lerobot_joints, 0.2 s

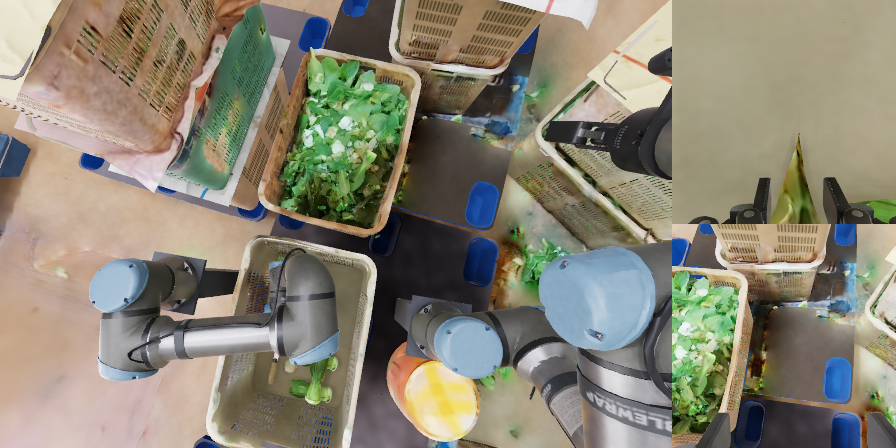R joints -74 -54 -111 -79 84 15, 369 -446 1077, 48 1 -88, -1 -100 -2, 88. L joints -165 -182 -112 25 91 -256, -33 -5 185, 0 0 -100, -1 100 0, 37. Camera 99 -133 1533, 17 8 -98, 16 -99 -6
{"right_j1.pos": -73.6, "right_j2.pos": -53.7, "right_j3.pos": -111.3, "right_j4.pos": -78.6, "right_j5.pos": 84.0, "right_j6.pos": 15.4, "right_grip.pos": 100, "left_j1.pos": -165.5, "left_j2.pos": -182.1, "left_j3.pos": -111.6, "left_j4.pos": 25.0, "left_j5.pos": 91.0, "left_j6.pos": -255.9, "left_grip.pos": 43}

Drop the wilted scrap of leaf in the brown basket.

{"right_j1.pos": -73.6, "right_j2.pos": -53.7, "right_j3.pos": -111.3, "right_j4.pos": -78.6, "right_j5.pos": 84.0, "right_j6.pos": 15.4, "right_grip.pos": 100, "left_j1.pos": -165.5, "left_j2.pos": -184.4, "left_j3.pos": -109.3, "left_j4.pos": 24.7, "left_j5.pos": 91.1, "left_j6.pos": -256.0, "left_grip.pos": 43}
